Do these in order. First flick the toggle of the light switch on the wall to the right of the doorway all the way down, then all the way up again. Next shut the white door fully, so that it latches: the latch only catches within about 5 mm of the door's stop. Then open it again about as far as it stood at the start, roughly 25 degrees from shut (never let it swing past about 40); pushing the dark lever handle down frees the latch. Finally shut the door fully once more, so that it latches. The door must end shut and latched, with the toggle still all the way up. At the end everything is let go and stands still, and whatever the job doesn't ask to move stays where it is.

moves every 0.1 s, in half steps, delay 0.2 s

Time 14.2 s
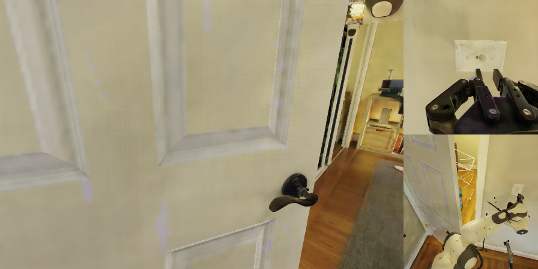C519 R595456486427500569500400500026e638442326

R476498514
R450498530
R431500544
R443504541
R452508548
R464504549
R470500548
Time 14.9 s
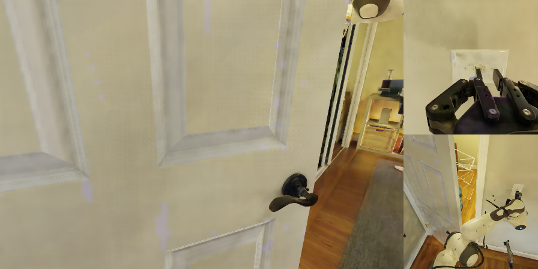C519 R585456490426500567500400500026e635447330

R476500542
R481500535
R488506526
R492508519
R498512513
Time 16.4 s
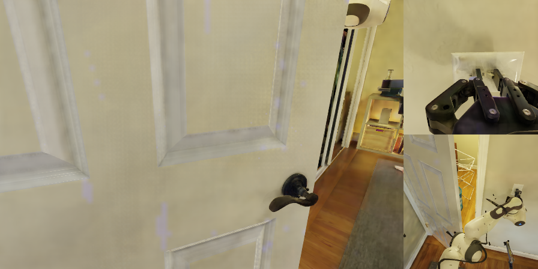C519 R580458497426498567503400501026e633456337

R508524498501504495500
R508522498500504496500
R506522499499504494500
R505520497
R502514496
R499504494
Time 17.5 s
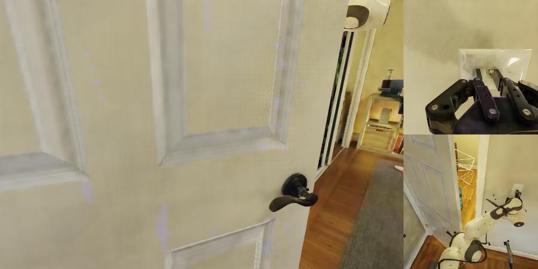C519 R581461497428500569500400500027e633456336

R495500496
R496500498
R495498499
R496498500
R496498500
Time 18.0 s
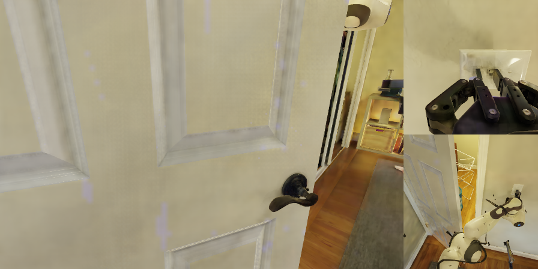C519 R582461496428501569499400500026e633455336

R496498500
R496498500
R496498500
R496490500
R496480500
R496472500
R494464501
R498458504
R501454506
R510454508
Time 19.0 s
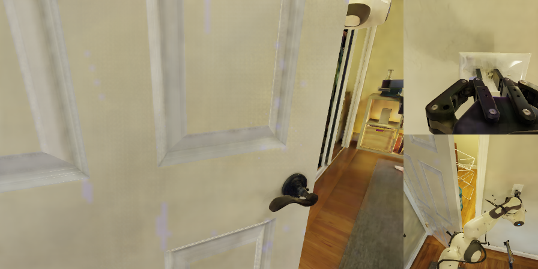C519 R580461496427502568498400501026e633455336

R515456510
R518460510503504505500
R518464510503504505500
R516468511
R516468511
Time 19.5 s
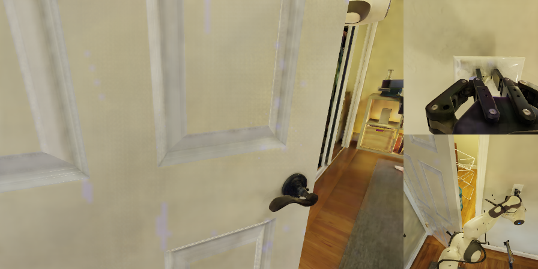C519 R579458495426502568498400501026e633454335

R516468511
R516470511
R515472510
R512480509
R511480510
R510482508
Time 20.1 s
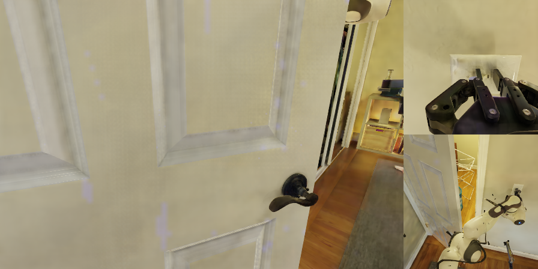C519 R580457495427502568499400501026e633454335

R506486506
R500494504
R495504503
R494506501
R494506501
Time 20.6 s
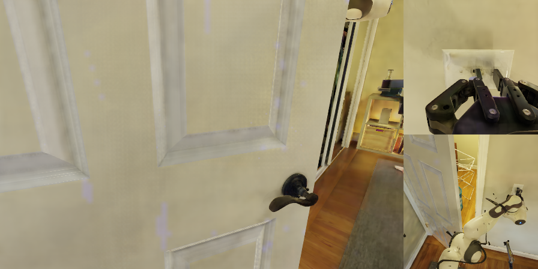C519 R582454496428500569500400500027e634454336

R494506501
R494504501
R494504501
R496504500
R496504500
R497504499
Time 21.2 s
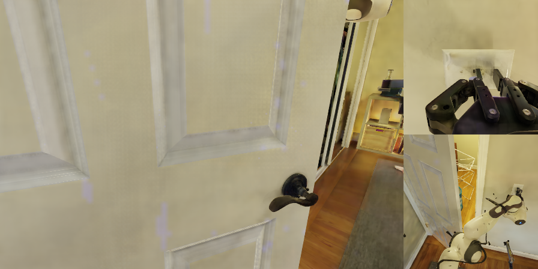C519 R581454497428500569500400500026e634455336

R497502499
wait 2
R507508489
R518512480
R537516457500498484518
R553520433498498469518
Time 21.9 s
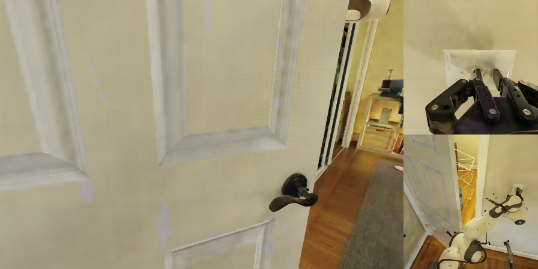C519 R581454497428499569500400500026e634454336

R554520426497496467514
R554520407496494463505
R554530391496492458500
R543536397496492463500
R543544388494490459500
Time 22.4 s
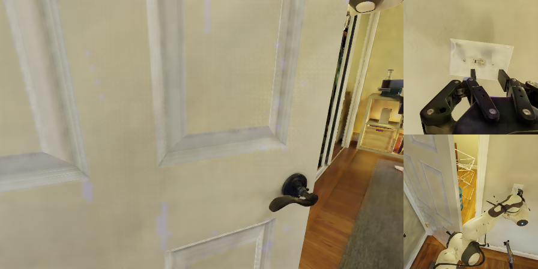C519 R589454491429512570482402498044e636447330

R545550380495488456500
R540550392494488462500
R541550385495488461500
R542556379496486458500
R537556390495488464500
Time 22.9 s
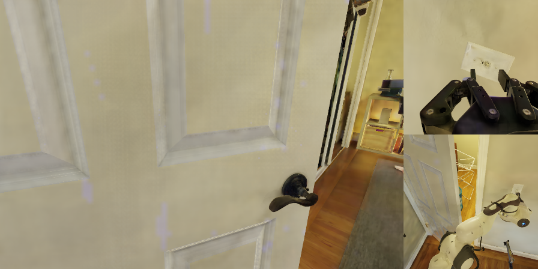C519 R595456479431528567460409497044e639436319

R534558382495484464500
R535562375494482459500
R531560384495482464500
R528560376495480464500
R528566371495478464500
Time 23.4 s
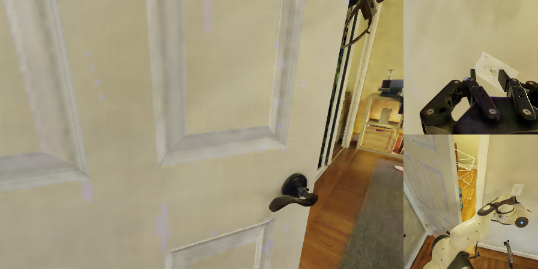C519 R600460466437545563438421494044e645429308

R526564380492480467500
R522568373492480467500
R522572368491478466500
R517570376491478470500
R511572370491476470500
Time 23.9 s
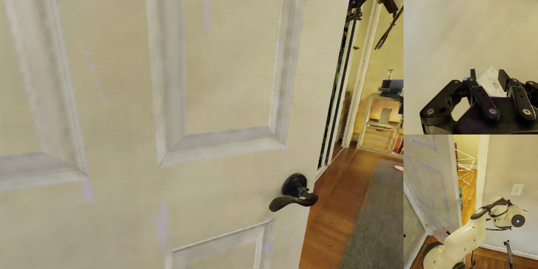C519 R604464454443557559424436488044e652424299

R510574364491474470500
R508572372491476473500
R504574367493474472500
R506576366491474470500
R508574372493474472500
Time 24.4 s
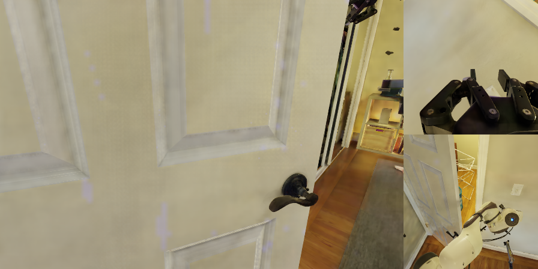C519 R606469440449568553414453479044e662421290

R507578368491474470500
R508580365491472470500
R509580367491472470500
R507582363489470469500
R508584360490468468500
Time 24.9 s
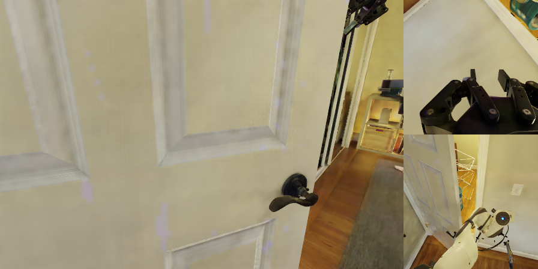C519 R605476424457577547411471466044e670420282

R508582365489470469500
R508584365491470470500
R507586363491468470500
R508586365491468470500
R507586363491468470500
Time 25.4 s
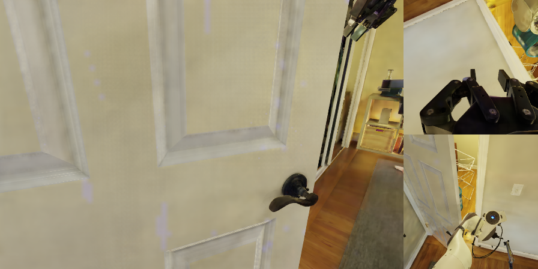C519 R603482410463583541413484453044e675420275

R508586365493466469500
R509586367493466469500
R507586368496464470500
R506586370496462470500
R506586370496462470500
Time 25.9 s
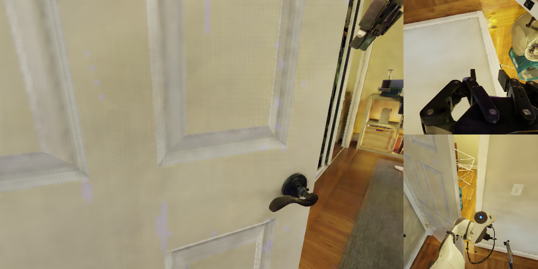C519 R598491392470589534421498438044e679421268

R505588371496460470500
R503588372499460470500
R501588373499460470500
R497586374500460472500
R493586376498460473500
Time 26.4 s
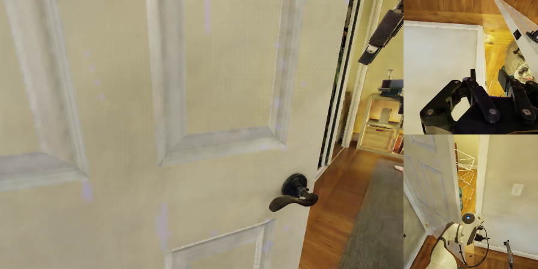C519 R594500378476592531433508426044e681422264

R493584379498460473500
R505570404498468478500
R506570408501468478500
R504572409501466478500
R494578401503462477500
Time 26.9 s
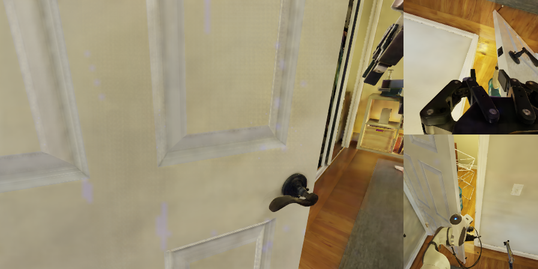C519 R587508363481594529450516415044e682423262

R502568417502470480500
R497570420505470481500
R493572422507468480500
R483580417506464478500
R493572430505470481500
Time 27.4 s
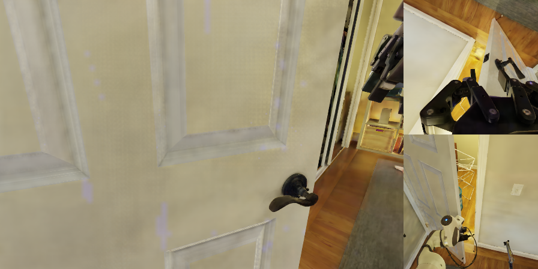C519 R581515351485594529465523409044e682423262

R487574435505470481500
R484574438507470480500
R473578432510468478500
R487570443508474481500
R482570446509476480500
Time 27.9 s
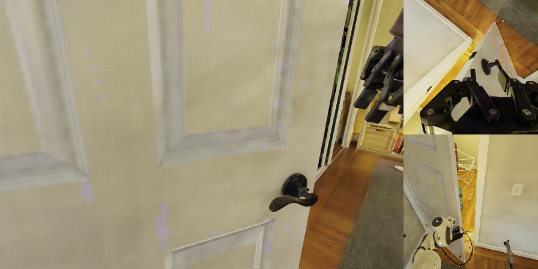C519 R571522340487594532486530406044e676421264

R476568452512474481500
R463568450514472480500
R475560459510478482500
R470558465512478481500
R462558471514478480500
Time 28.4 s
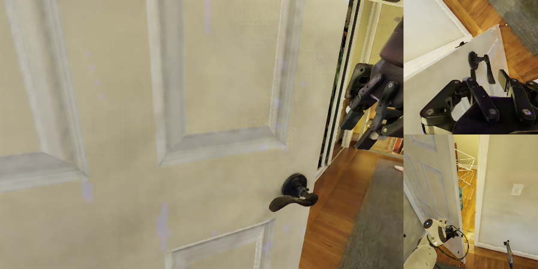C519 R560530331487592537503538408044e667420267

R455558471515476479500
R465554477512480481500
R471552487513484483500
R479544496513486483500
R485540502513488483500
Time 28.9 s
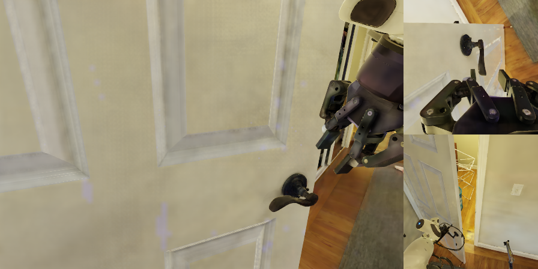C519 R548536325487590542518544412044e656420272

R493534504513490483500
R501532506511492484500
R509528507511494484500
R514526508511496487500
R517524506511496487500
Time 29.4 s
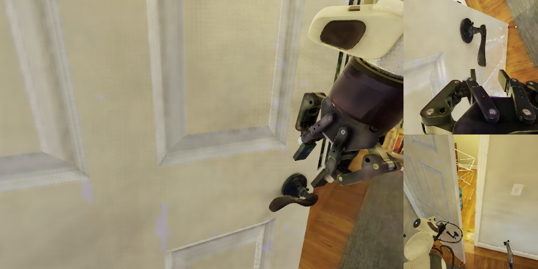C519 R540539324487588545525547415044e647421277

R520522507511496487500
R520522507511496487500
R525520506511496487500
R530520508509498488500
R535518507509500488500
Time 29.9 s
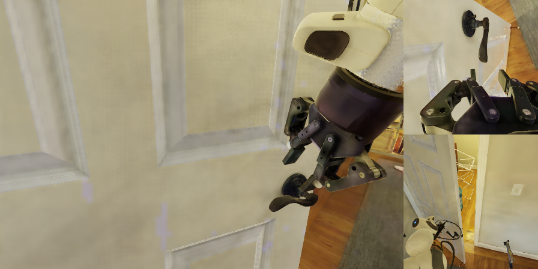C519 R536541323487587547528548417044e644421279

R537516508509500488500
R537514508507500489500
R539514507507500489500
R535512505507500491500
R529510501504500495500
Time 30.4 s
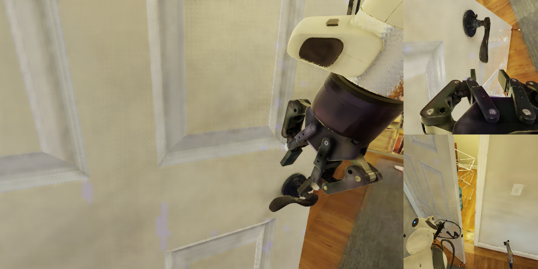C519 R537542324490587549530549418044e643422279

R520508498
R512502497
R508496498
R503492498
R502492499
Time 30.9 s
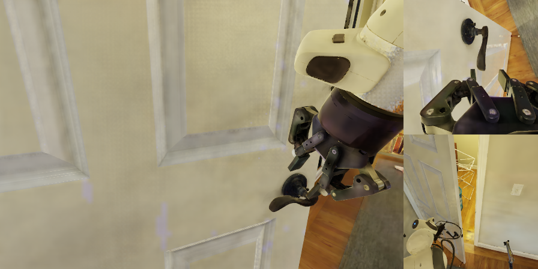C519 R540544324492586550531550419044e643422279

R501492497
R500496500
hold
hold
hold
